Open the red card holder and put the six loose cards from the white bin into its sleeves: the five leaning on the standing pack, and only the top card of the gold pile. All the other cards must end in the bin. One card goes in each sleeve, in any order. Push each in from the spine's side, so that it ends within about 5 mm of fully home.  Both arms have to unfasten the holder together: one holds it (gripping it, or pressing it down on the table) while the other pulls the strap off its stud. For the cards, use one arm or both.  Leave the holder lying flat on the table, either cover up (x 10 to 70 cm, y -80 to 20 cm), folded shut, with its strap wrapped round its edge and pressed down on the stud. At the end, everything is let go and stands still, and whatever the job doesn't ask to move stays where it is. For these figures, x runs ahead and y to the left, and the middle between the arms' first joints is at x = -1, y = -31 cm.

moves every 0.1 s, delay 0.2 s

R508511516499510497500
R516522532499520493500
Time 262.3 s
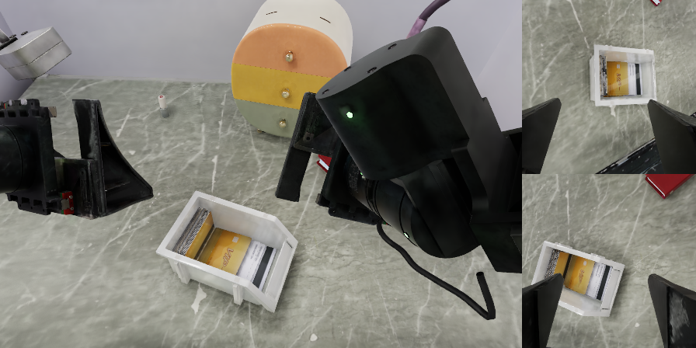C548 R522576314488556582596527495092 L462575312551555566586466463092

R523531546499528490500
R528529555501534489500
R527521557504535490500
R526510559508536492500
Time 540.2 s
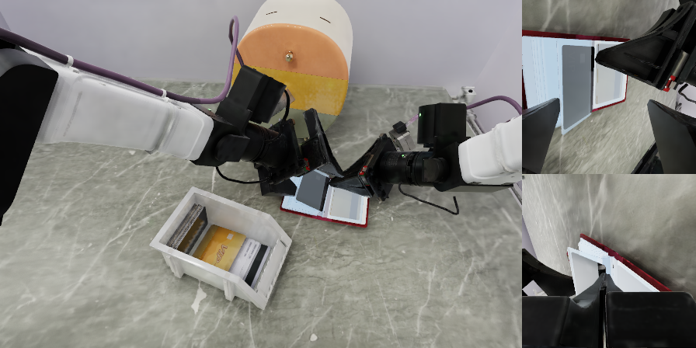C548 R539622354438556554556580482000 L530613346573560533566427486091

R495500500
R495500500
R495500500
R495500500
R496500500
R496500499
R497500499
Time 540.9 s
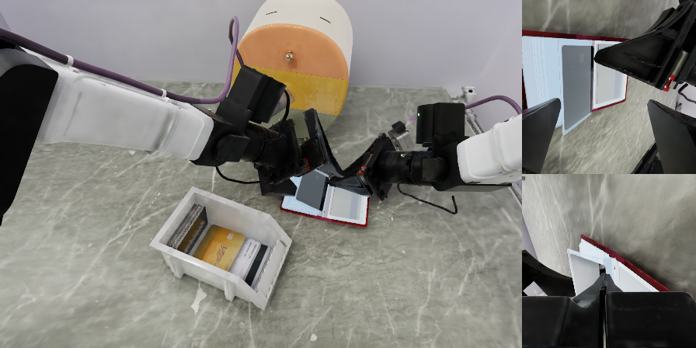C548 R539622355438556554556581481000 L530613346573560533566427486091

R497500498
R498500498
R498500498
R499500498
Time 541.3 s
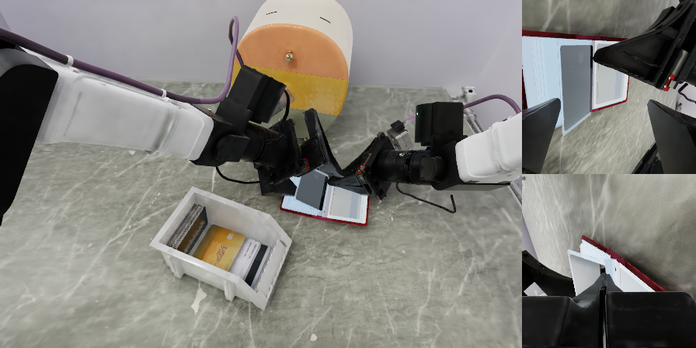C548 R538622355437556554556581482000 L529613346573560533566427486091

R499500498
R499500498
R499500498
R499500498
R499500498
R499500498
R508492490499499499514
R518483482499499499509
R525475475499499498508
R533468471501500497512 L501498500
R539466470503501497514 L501497500
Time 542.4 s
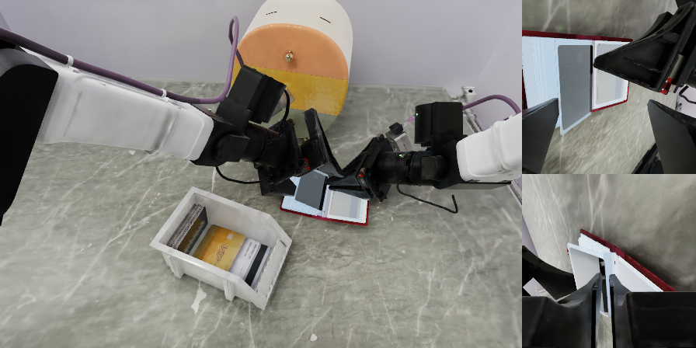C548 R538621351435558549556580480008 L529613346573560533566427486091

R540471467503502497510 L501495500501500499500
R537478462501501497511 L501494500
R535481458500501497511 L501493500
R534482458501501497508 L502492500
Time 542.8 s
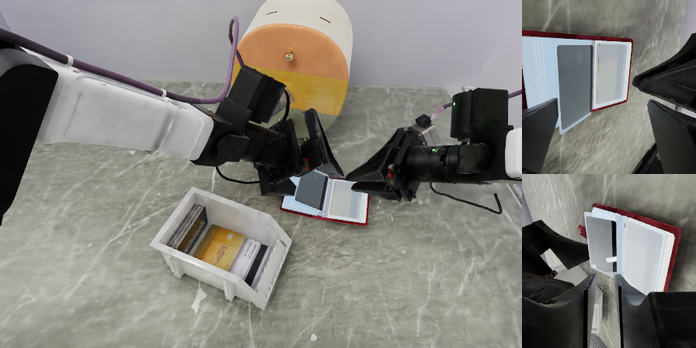C548 R546610343436557551557580481024 L529613346573560533566427486091

R533484456501501497508 L506490499502501498500
R532486454501500498507 L510488498502502497500
R530489452500500498505 L514486498503503497500
R522494463 L524482493504500496500
